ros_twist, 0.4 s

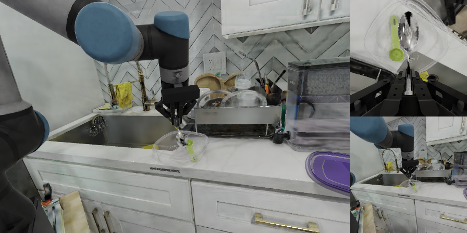R 486 -7 123, 14 35 -93, -93 37 0, 7. Camera 221 -457 321, 47 81 -33, 84 -54 -12

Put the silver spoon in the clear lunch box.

twist: {linear: {x: 0.000, y: 0.004, z: -0.089}, angular: {x: 0.00, y: 0.00, z: 0.09}}
gripper: {position: 0.000}
